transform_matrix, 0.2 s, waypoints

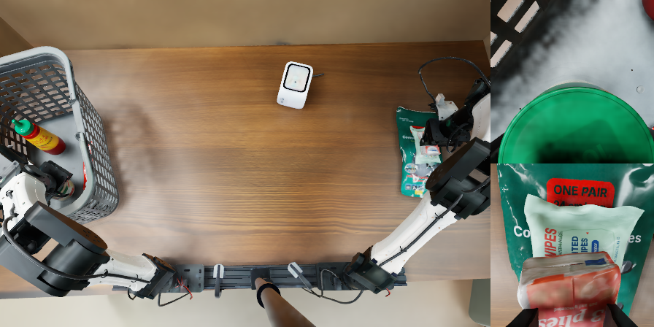R 365 -509 72, -1 1 -100, -4 -100 -1, 41. L 247 568 84, 20 33 -92, 85 -53 0, 67. Camera 37 37 912, 31 0 -95, -1 -100 0
right matrix: 0.999 -0.044 -0.010 0.365 -0.043 -0.999 0.015 -0.509 -0.011 -0.014 -1.000 0.072; gripper: 0.041
left matrix: 0.485 0.850 0.205 0.247 0.782 -0.527 0.333 0.568 0.391 -0.001 -0.921 0.084; gripper: 0.067

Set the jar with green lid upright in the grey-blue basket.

right matrix: 0.999 -0.044 -0.010 0.365 -0.044 -0.999 0.015 -0.509 -0.011 -0.014 -1.000 0.072; gripper: 0.071
left matrix: 0.488 0.850 0.197 0.246 0.783 -0.527 0.332 0.567 0.386 -0.008 -0.923 0.082; gripper: 0.093
